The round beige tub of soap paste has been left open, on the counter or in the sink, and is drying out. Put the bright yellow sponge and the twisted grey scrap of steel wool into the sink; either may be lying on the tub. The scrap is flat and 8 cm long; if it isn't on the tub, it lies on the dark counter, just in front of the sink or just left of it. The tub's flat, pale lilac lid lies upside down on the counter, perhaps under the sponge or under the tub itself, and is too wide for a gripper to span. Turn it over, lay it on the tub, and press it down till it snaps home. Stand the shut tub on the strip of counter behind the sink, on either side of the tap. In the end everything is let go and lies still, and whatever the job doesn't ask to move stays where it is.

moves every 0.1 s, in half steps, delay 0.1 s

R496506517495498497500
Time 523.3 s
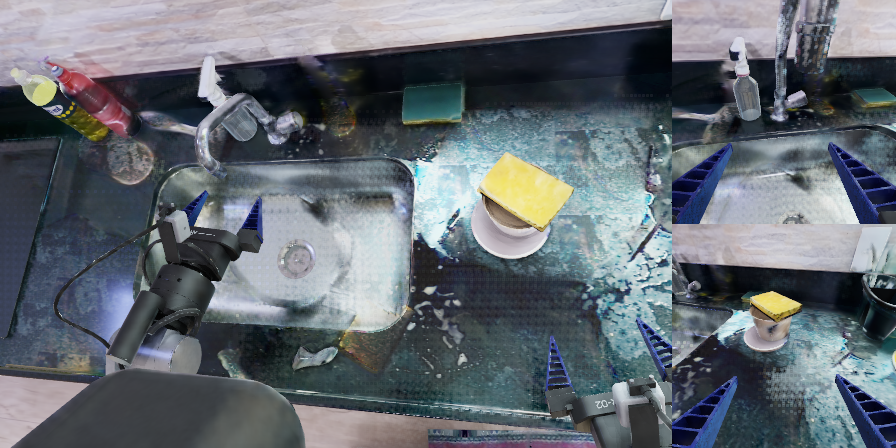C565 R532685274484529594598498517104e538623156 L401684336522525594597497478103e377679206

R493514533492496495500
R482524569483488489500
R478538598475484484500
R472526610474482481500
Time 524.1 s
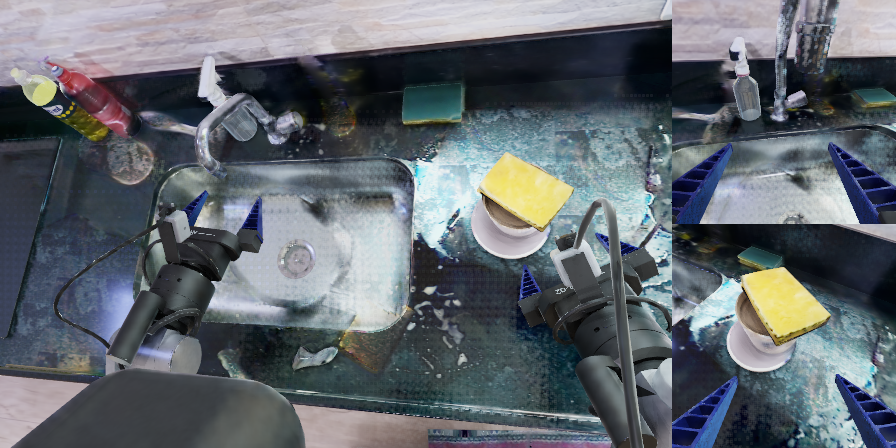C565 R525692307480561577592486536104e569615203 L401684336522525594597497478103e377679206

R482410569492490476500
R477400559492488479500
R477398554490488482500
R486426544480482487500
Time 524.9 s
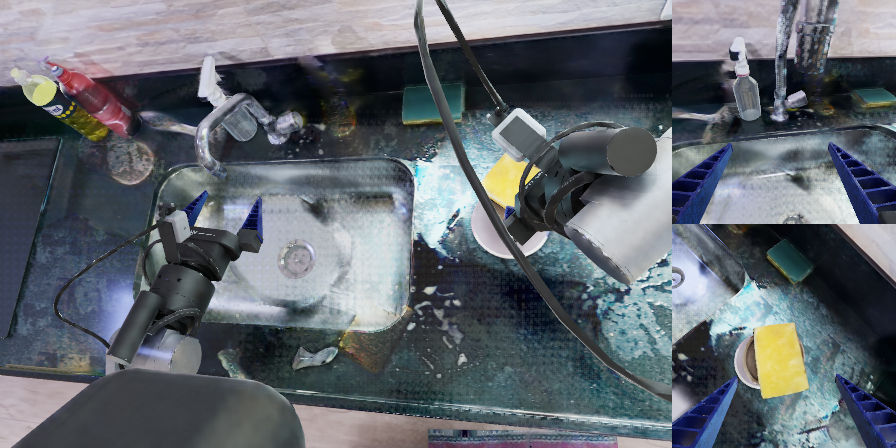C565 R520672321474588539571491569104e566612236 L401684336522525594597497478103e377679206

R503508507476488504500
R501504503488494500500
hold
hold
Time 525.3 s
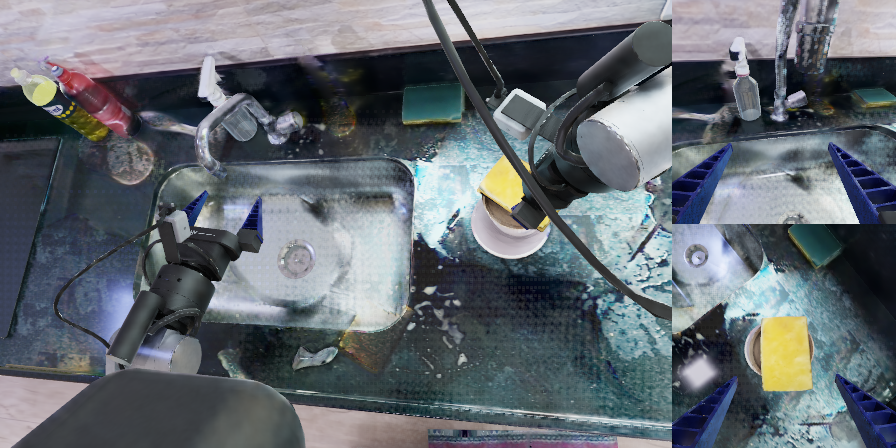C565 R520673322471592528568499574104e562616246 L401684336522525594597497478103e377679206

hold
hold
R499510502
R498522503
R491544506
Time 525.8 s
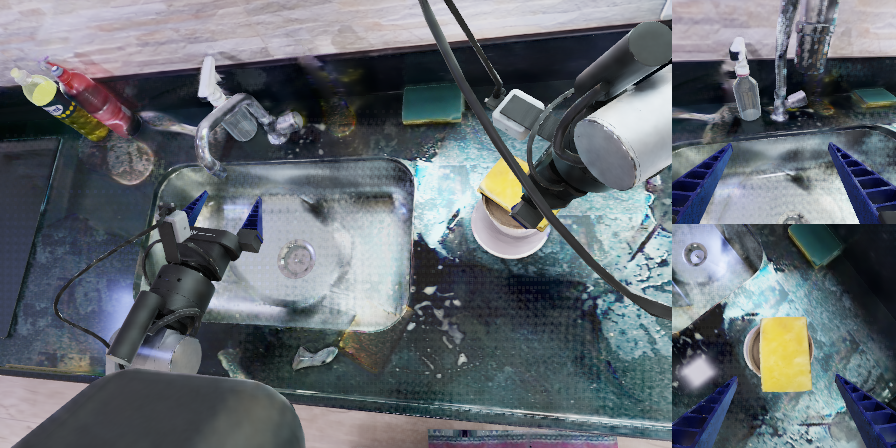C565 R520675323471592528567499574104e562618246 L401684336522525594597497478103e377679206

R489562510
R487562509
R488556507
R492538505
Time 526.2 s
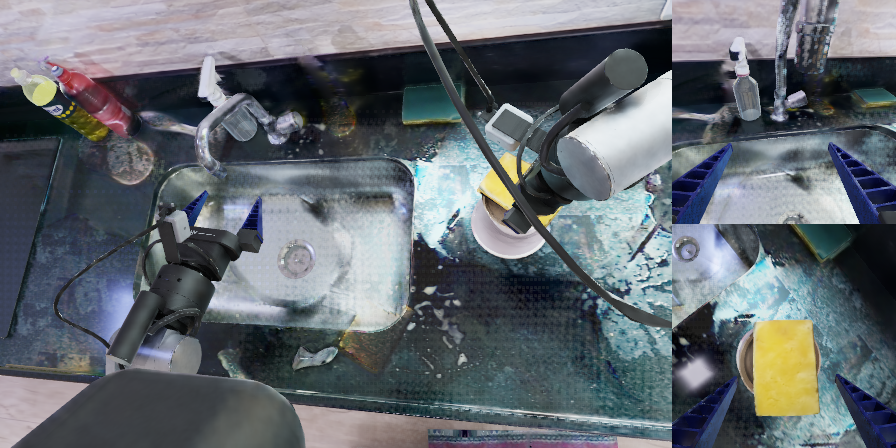C565 R518686325471592528567499574104e560622247 L401684336522525594597497478103e377679206

R498526499
R500514500
R498512499
R499506502501500503460
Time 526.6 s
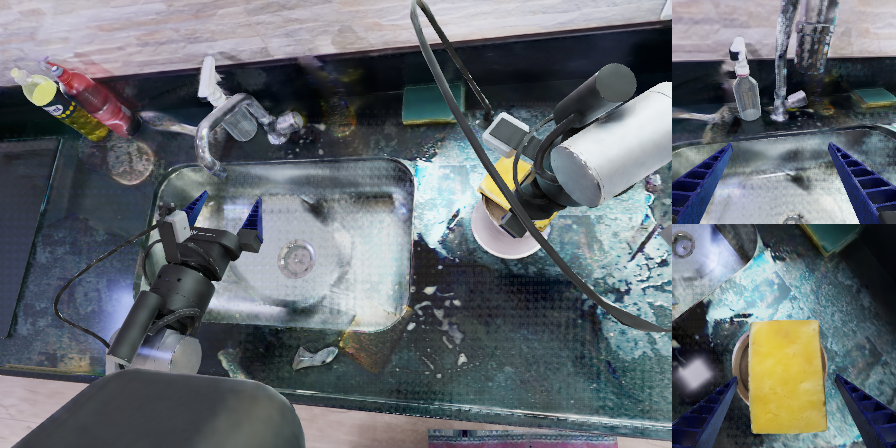C565 R518690325471592528567499574104e560625248 L401684336522525594597497478103e377679206

R500504500501500503460
R500500500500500500461
R500498500500500500479
R499498502500500500485
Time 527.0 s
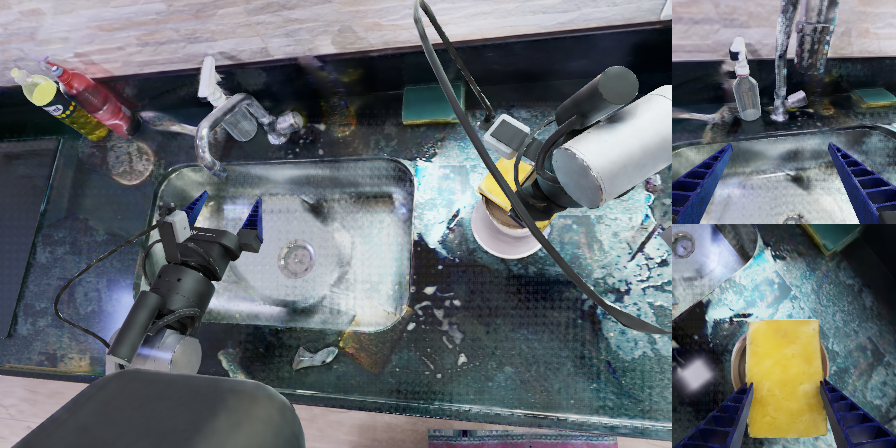C565 R518691325471592528567499574066e560625247 L401684336522525594597497478103e377679206

R499500502500500500485
R500500500500500500485
R500490500
R500482500
R499462502
R499448502
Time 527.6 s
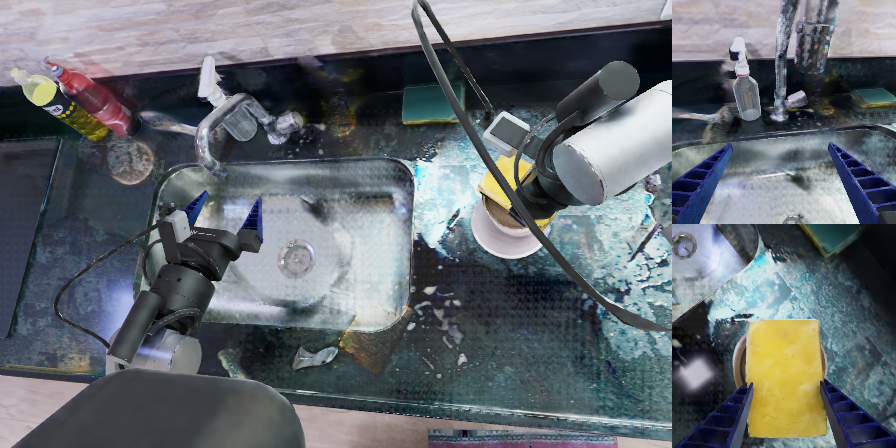C565 R518687325471592527567500574066e560624248 L401684336522525594597497478103e377679206

R498456503
R499470502
R500486500
R499494502
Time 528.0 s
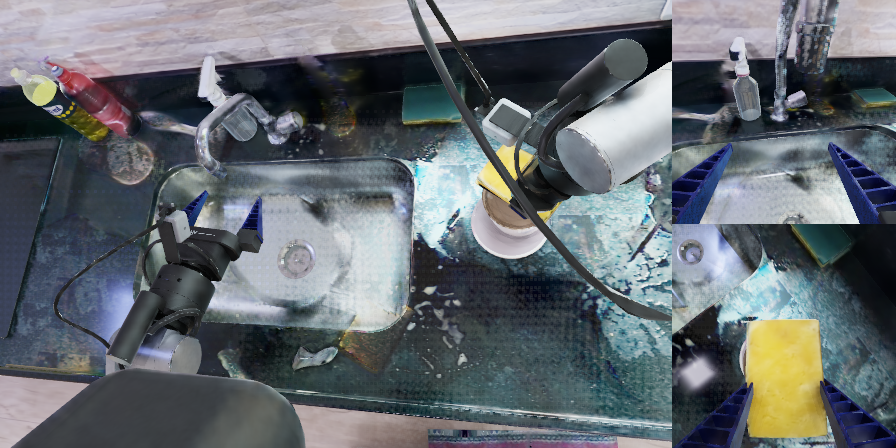C565 R518681325471592527567499574066e560622248 L401684336522525594597497478103e377679206

R500498500
hold
R486502500
R469504499
R433510500
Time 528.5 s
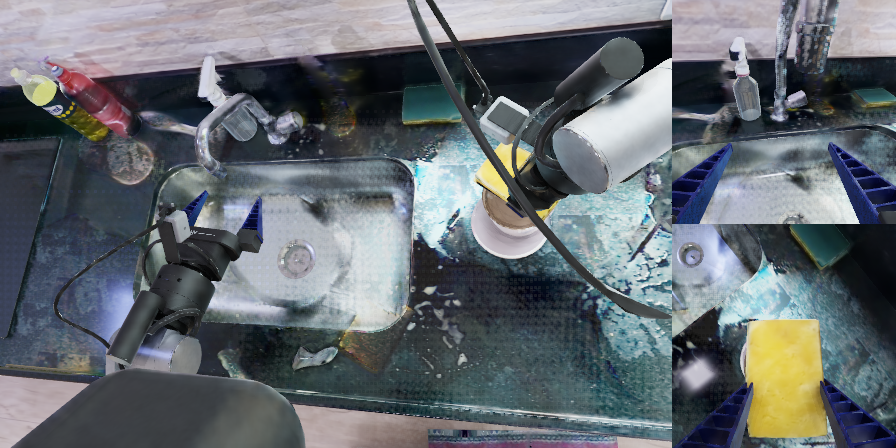C565 R515681325470591528568499574066e558623250 L401684336522525594597497478103e377679206

R406516502
R387520499498496499490
R387522499
R386530501
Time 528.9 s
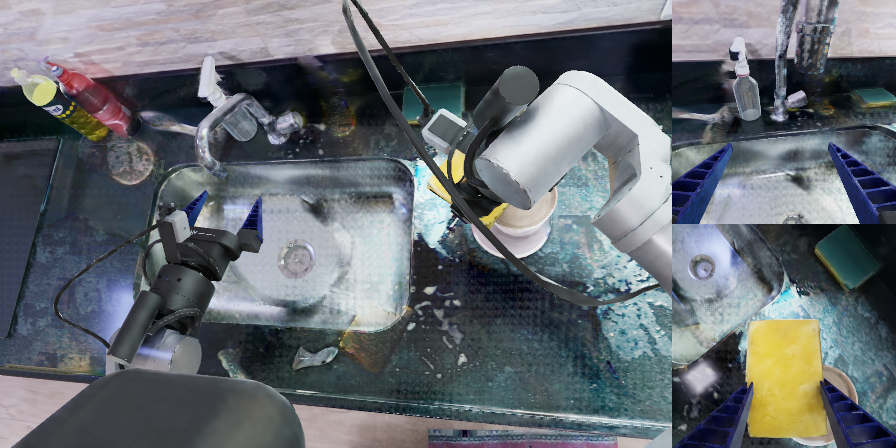C565 R494685326471592527567500574066e550628259 L401684336522525594597497478103e377679206

R388536500499498497490
R392546498
R397550498
R400558497
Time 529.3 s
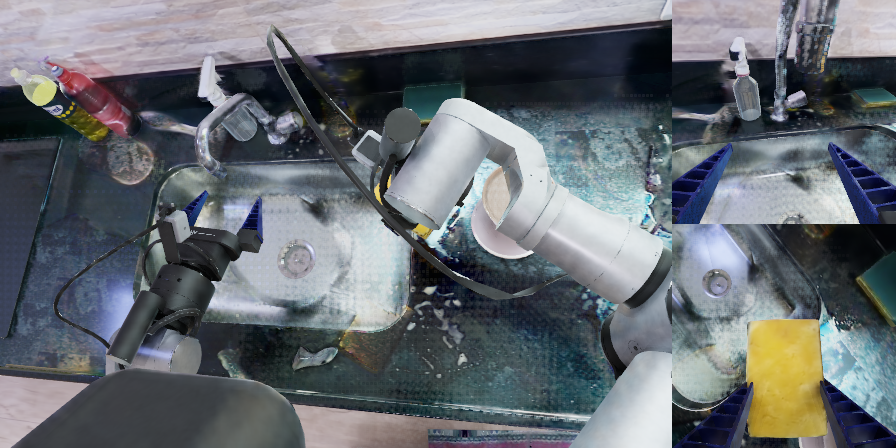C565 R471694326472592527567499574066e537635268 L401684336522525594597497478103e377679206

R401562499
R412572496
R422578495
R439592492
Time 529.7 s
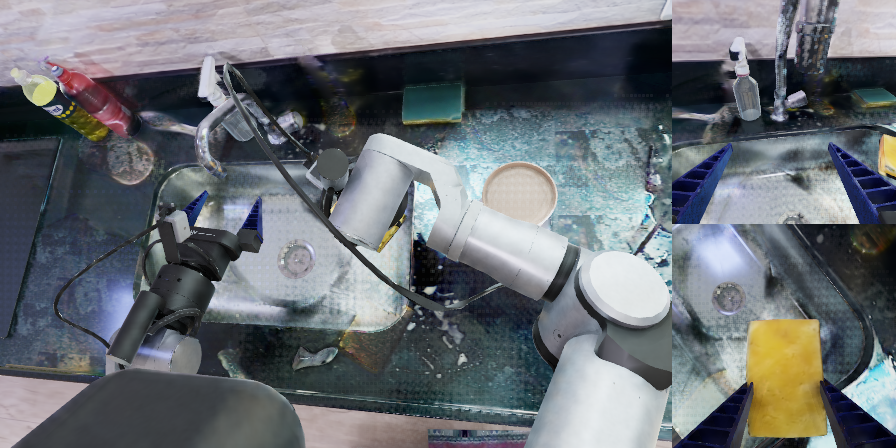C565 R452707326471592527566498575066e522643271 L401684336522525594597497478103e377679206

R453600489
R466610486
R471614486
R484606488
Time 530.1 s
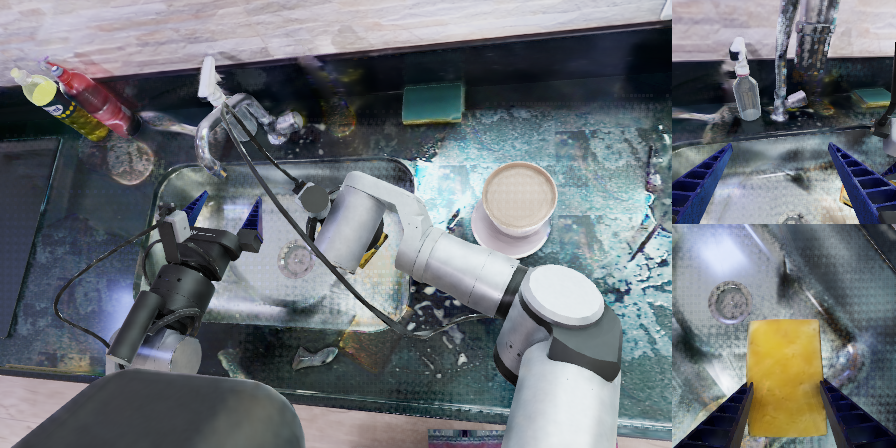C565 R443729324471592527567499574066e512652269 L401684336522525594597497478103e377679206

R492592490
R499576494
R502566497
R503538499
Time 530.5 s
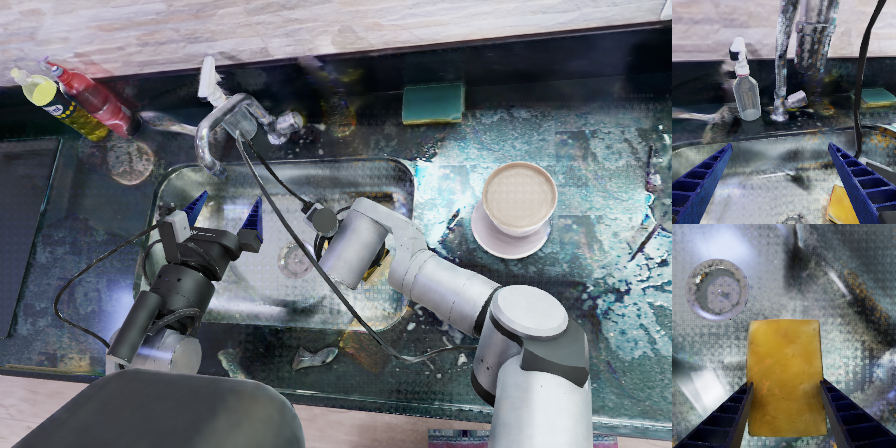C565 R441745323471592527567499574066e506657266 L401684336522525594597497478103e377679206

R504514498
R500500500500498500523e498492506
R500500500500498500523e500492507
R501500503501500498516
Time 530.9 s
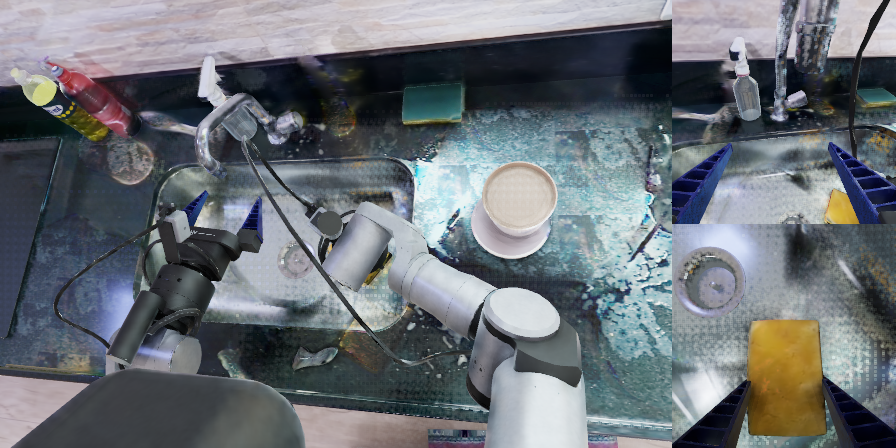C565 R442746323471592526566499575085e505658265 L401684336522525594597497478103e377679206

hold
hold
hold
hold
hold
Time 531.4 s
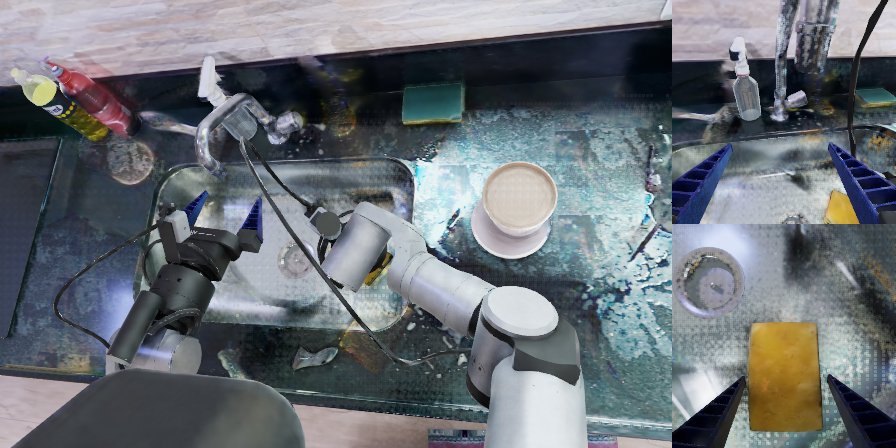C565 R442746323472592526567499575087e505657266 L401684336522525594597497478103e377679206

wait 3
R500486500
R501472498
R500444496499494502500
R500422493498490503500
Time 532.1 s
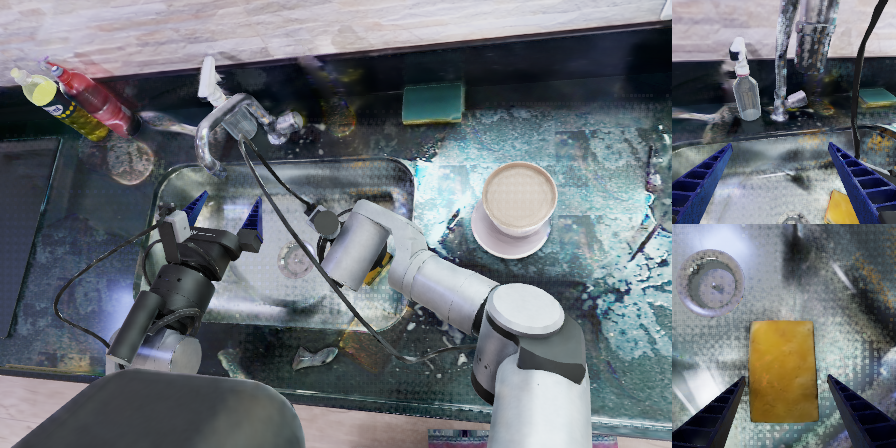C565 R443741322472593525566500575087e509655267 L401684336522525594597497478103e377679206

R496410483498472511500
R493412470496452517500
R498414463496446517500
R496416457498446515500
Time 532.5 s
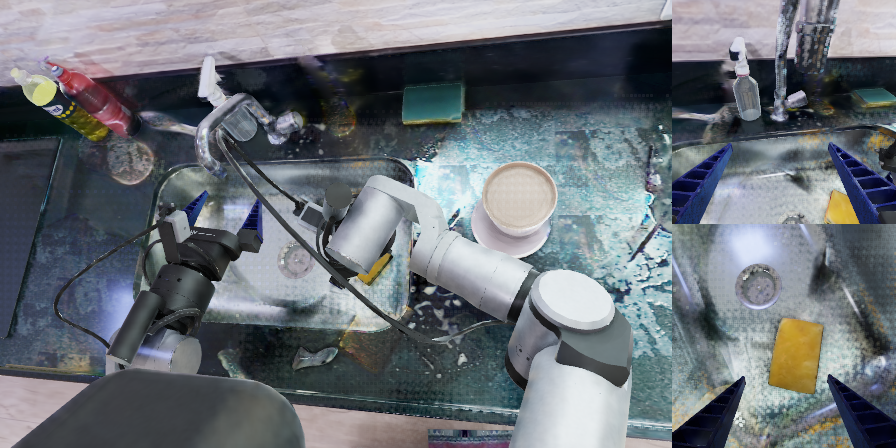C565 R442724316458590511541508591087e519650268 L401684336522525594597497478103e377679206

R495420445503450514488
R493424434507456512488
R487430416511460509478
R485434408515464507484
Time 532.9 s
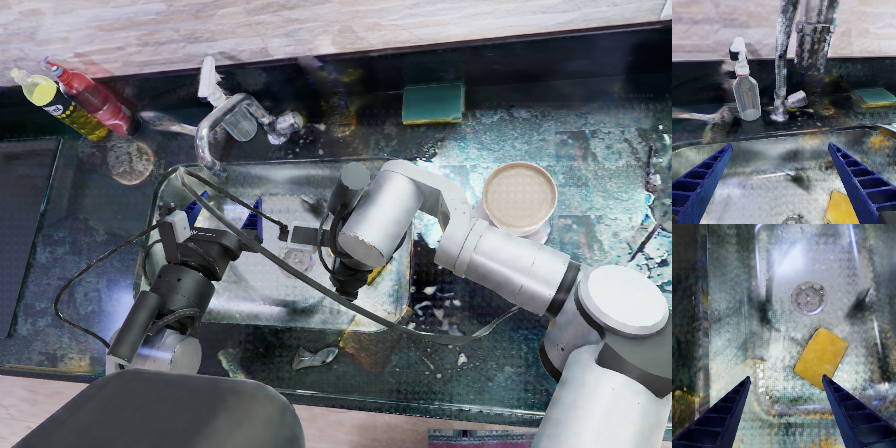C565 R441708302449586500510506599069e528645268 L401684336522525594597497478103e377679206

R485444398511468509486
R486452396508472510493
R487464394502474511500e524518473
R486472399501476513500e518524471
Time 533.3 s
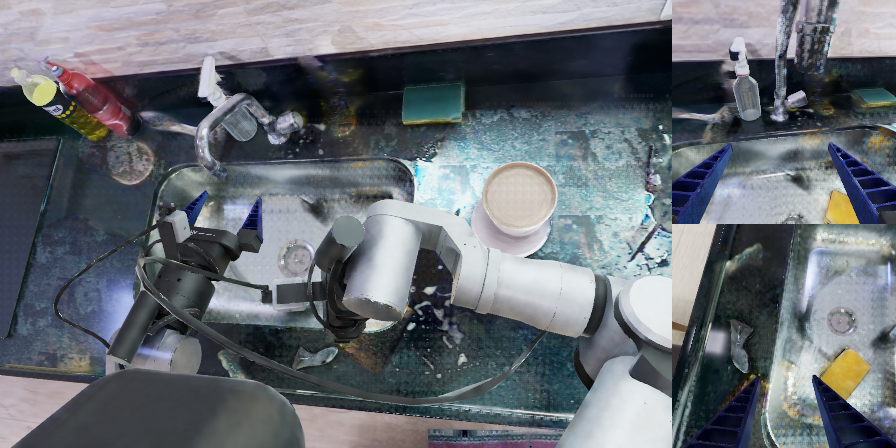C565 R438698281444583493489501599056e535645264 L401684336522525594597497478103e377679206

R491482428501484510500
R494486454501490506500
R496492481501494503500
R499498494
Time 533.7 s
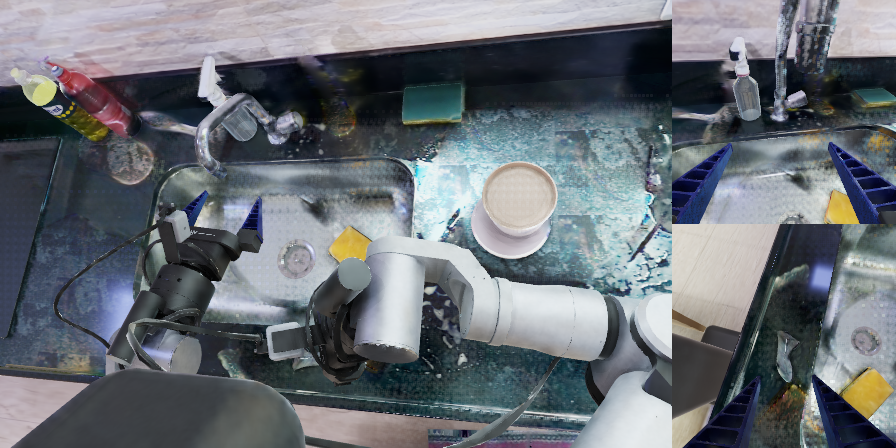C565 R437695270441580488481500598056e537647261 L401684336522525594597497478103e377679206

hold
hold
hold
R496510500
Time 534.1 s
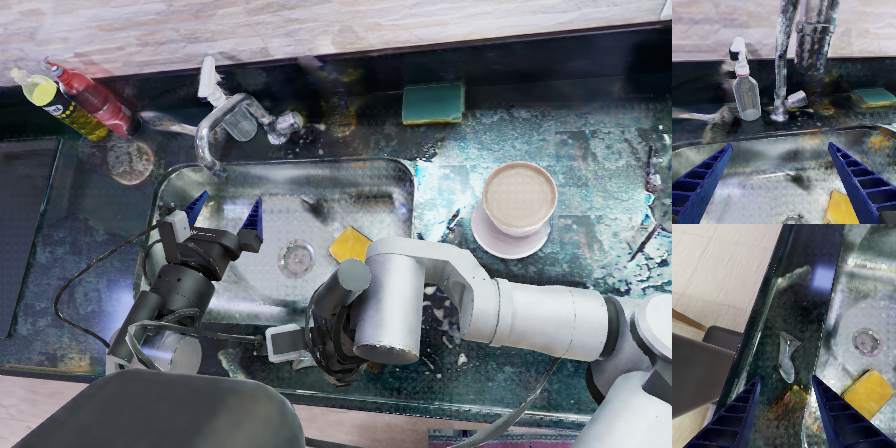C565 R437695270441580488480500598056e537648261 L401684336522525594597497478103e377679206

R489520498
R480540494500502500500
R471556493
R473558490
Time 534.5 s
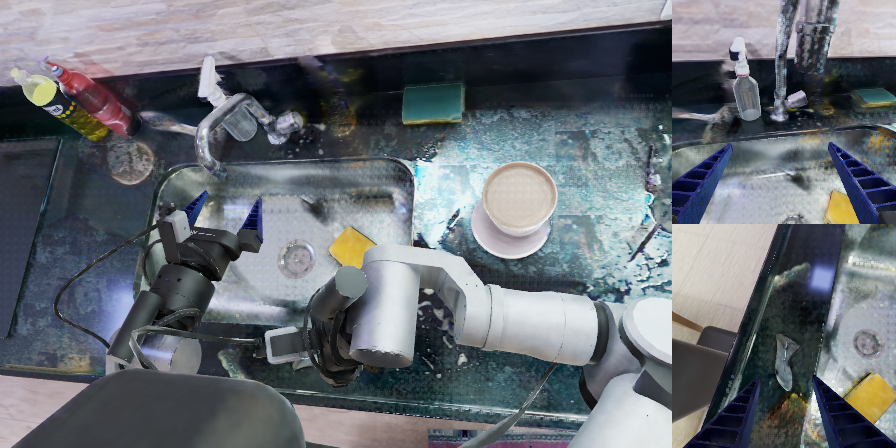C565 R433703270441580489481499598056e535651260 L401684336522525594597497478103e377679206

R475552491
R485536493
R496520495
R500512500
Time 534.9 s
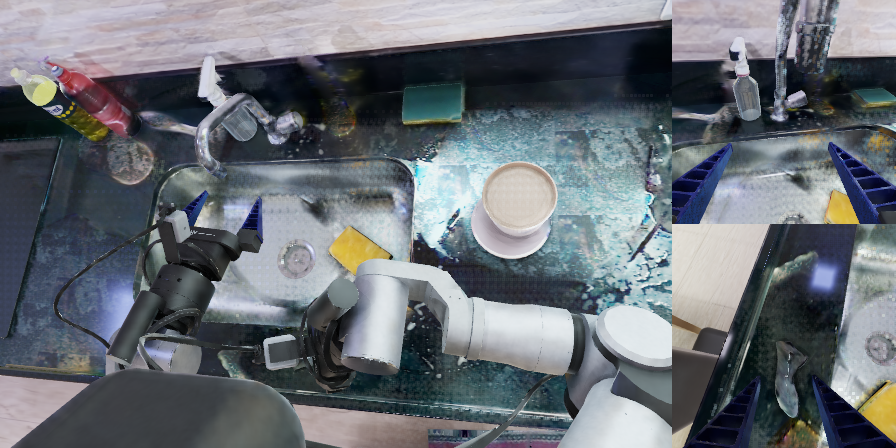C565 R430710269441580489481500598056e531655258 L401684336522525594597497478103e377679206

R498510499
R498508499
R498506499
R498504499500500500460
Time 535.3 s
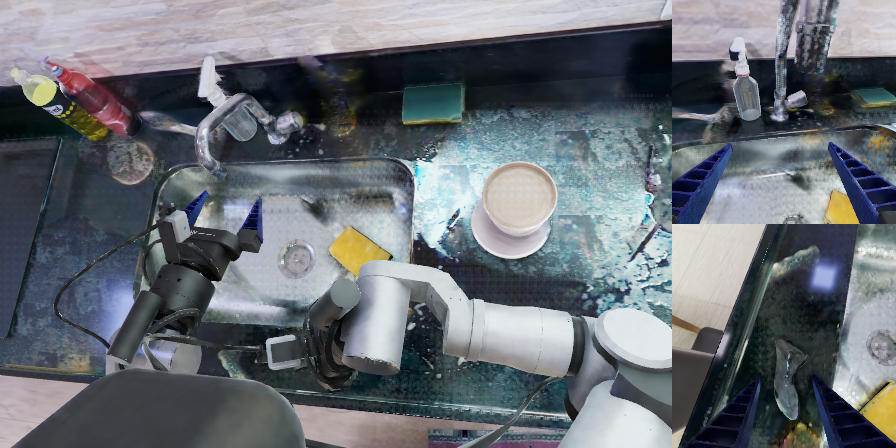C565 R430712269441580489482500598056e531656258 L401684336522525594597497478103e377679206

R498502499500500500460
R499502497500500500470
R501502498500500500487
R501502498500500500487
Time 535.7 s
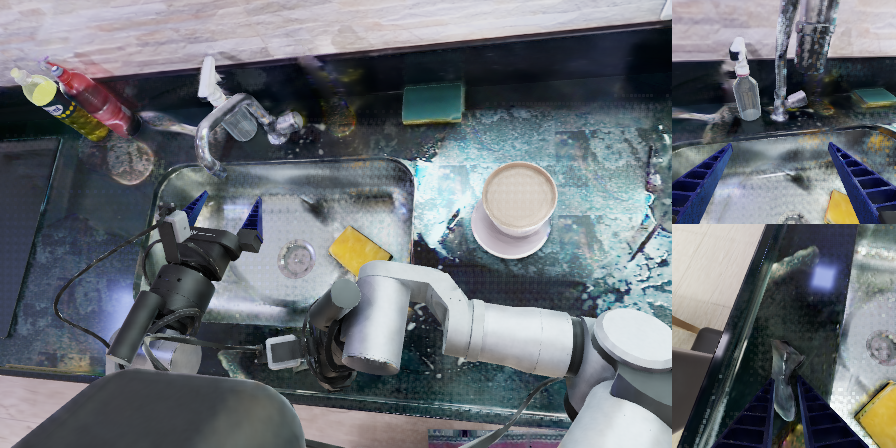C565 R430712269441580489482500598025e531656258 L401684336522525594597497478103e377679206

R501502498500500500487
R501492498
R501484498
R499464502
R498446503
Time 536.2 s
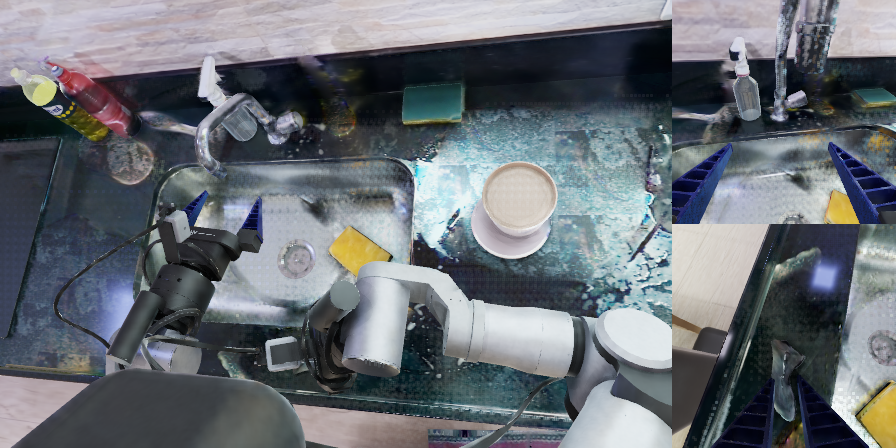C565 R430709268441580488481501598025e531655259 L401684336522525594597497478103e377679206

R497454505
R498468503
R501482503
R498490503
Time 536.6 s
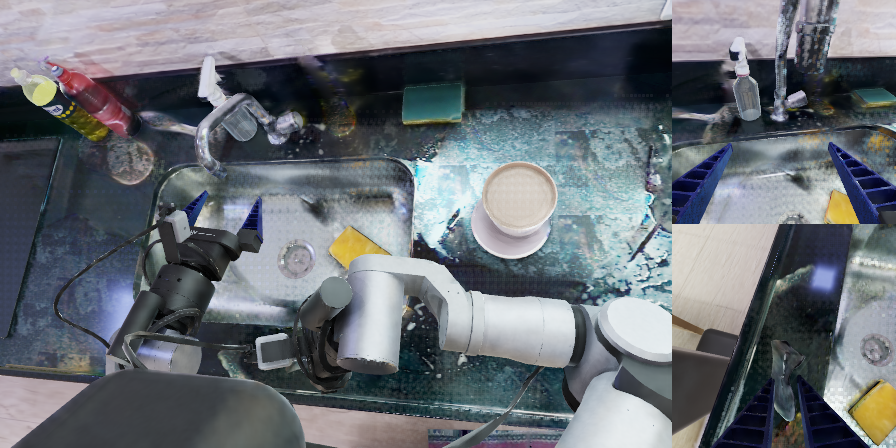C565 R430703269441580489481500598025e531653261 L401684336522525594597497478103e377679206

R499496502
R499496502
R499496502
R499496502
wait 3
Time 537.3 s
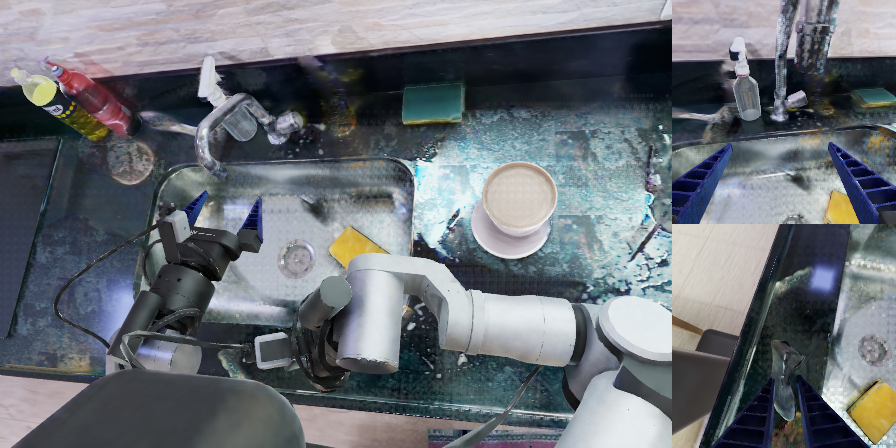C565 R430702269441580489482500598025e531652261 L401684336522525594597497478103e377679206

hold
R507502523504500498490
R514506545505502496490
R524520574509500494490
R531532593512500493490
R531548596507500493490
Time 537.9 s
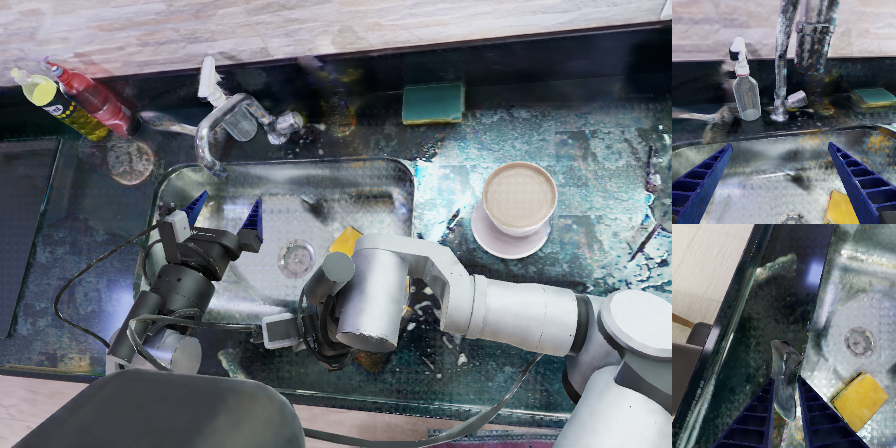C565 R434706282444582494481495598025e531651263 L401684336522525594597497478103e377679206

R529562588504496493490
R517578570501498491490
R510588551498502489490
R497598531495506485490
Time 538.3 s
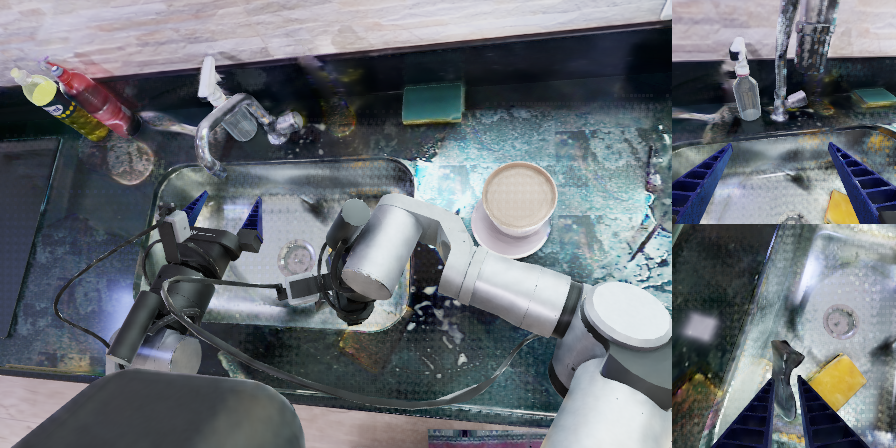C565 R438720297449586494480495598025e525651265 L401684336522525594597497478103e377679206

R493608519494510484490
R490596508496506488490
R497584505498502492490
R500572500
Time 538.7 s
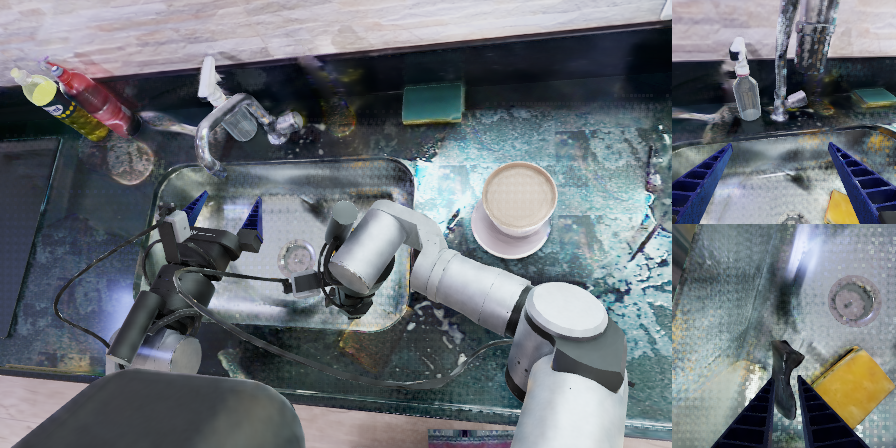C565 R435739300456589493484499599025e515656265 L401684336522525594597497478103e377679206

R504564498
R504538498
R502514497
R500504500500500500524
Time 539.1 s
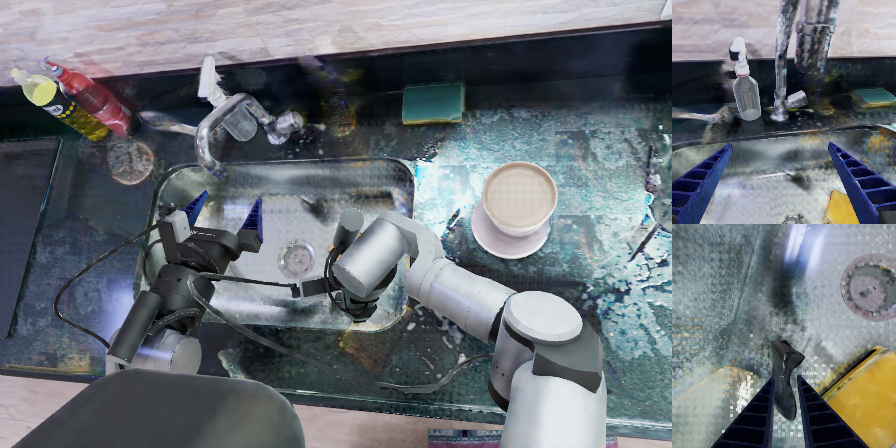C565 R436747300456590493485500599025e511659264 L401684336522525594597497478103e377679206

R500504500500500500524
R500502500500498500517
hold
hold
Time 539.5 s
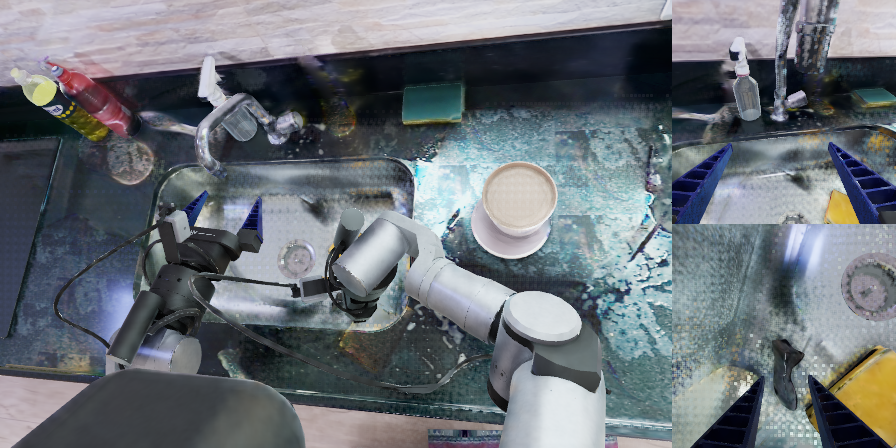C565 R436747300456590493484500599048e511658264 L401684336522525594597497478103e377679206

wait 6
R503486499
R503470499
R510442504502504501500
R517420504502506504500
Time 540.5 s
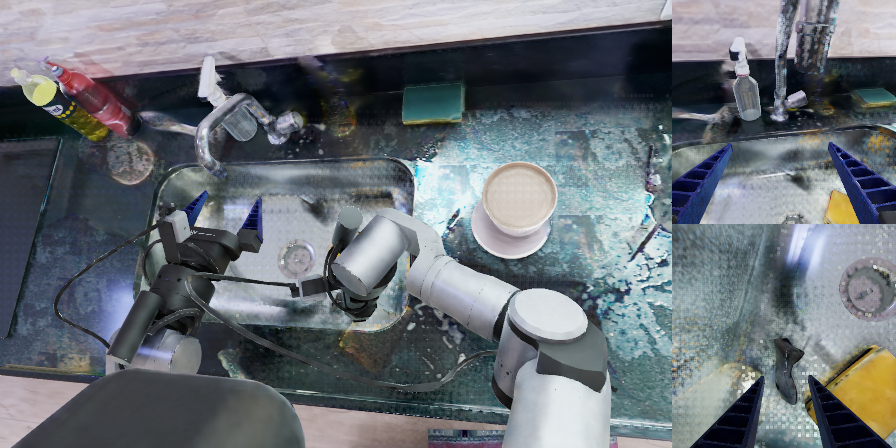C565 R437741300456590493485500599048e516657264 L401684336522525594597497478103e377679206

R544412509506514509500
R563412512507524514500
R579418510509530515500
R579416510510530518500
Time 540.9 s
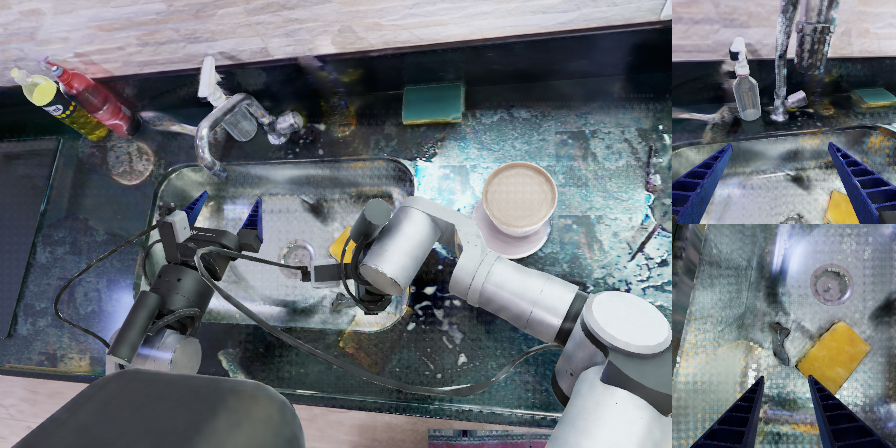C565 R450723303449586505501495600048e534651259 L401684336522525594597497478103e377679206

R582418510511532519505
R583420511511536519505
R588424511513540518520
R590426512514542519518
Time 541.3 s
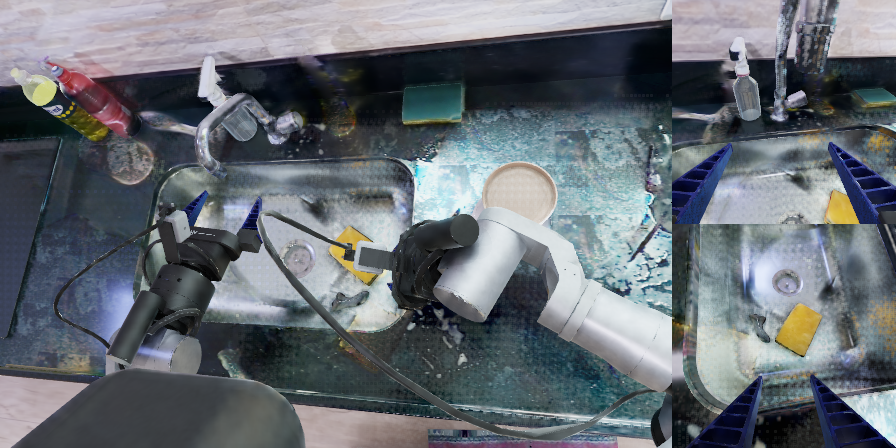C565 R468706306442577527528488595060e554643243 L401684336522525594597497478103e377679206

R592428509514544519527
R593430510511546519519
R597440508510544518526
R602450508510546518518e529446402
